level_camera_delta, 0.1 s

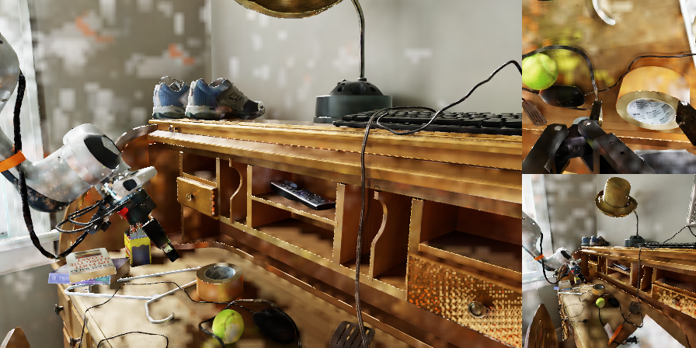R -197 334 767, 58 81 -4, -29 25 92, 68. Camera 453, 0 18 98, 100 -1 0

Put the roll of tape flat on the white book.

R532504513511510507501
